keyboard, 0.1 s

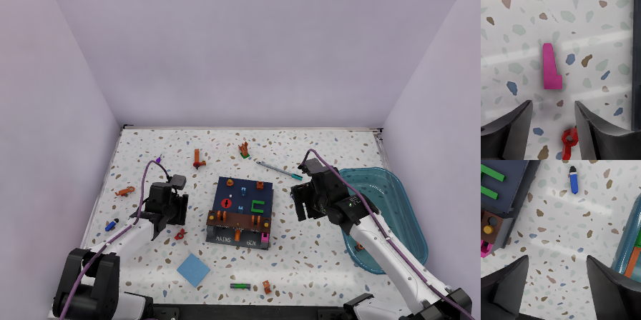R 199 811 384, -17 80 58, 95 -2 31, 65. L -227 947 424, 12 78 61, 98 0 -19, 49. Camera 996, -1 83 56, 100 1 0

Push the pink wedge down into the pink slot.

R> x1
